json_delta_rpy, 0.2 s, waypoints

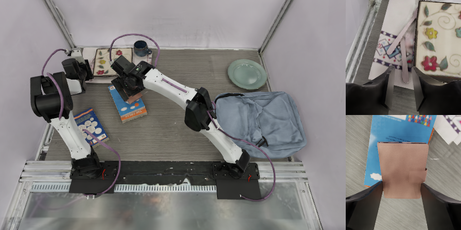R 335 163 112, 42 36 -84, 64 -77 0, 69. L 509 431 62, 90 17 -39, 19 -98 0, 30. Camera -184 -14 863, 47 -2 -88, 0 -100 2

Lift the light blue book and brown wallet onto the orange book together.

{"right": {"position": {"x": 10.0, "y": 24.4, "z": -24.9}, "rotation": {"roll": 1.7, "pitch": -2.5, "yaw": -0.5}, "grip": 0.33}, "left": {"position": {"x": 12.9, "y": 5.9, "z": -6.1}, "rotation": {"roll": 0.1, "pitch": 0.2, "yaw": -10.6}}}
